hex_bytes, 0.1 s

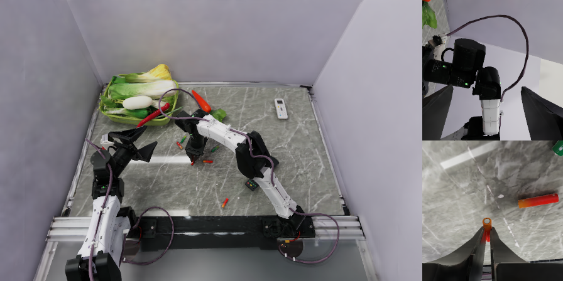R -51 918 469, -1 100 1, 95 2 -33, 9. L -212 709 451, 41 3 91, -23 -96 14, 89. Camera 953, 2 85 52, 100 -2 0

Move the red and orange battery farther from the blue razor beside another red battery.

7FB7FE81F800800800FFF7D97867D683B8008DE050
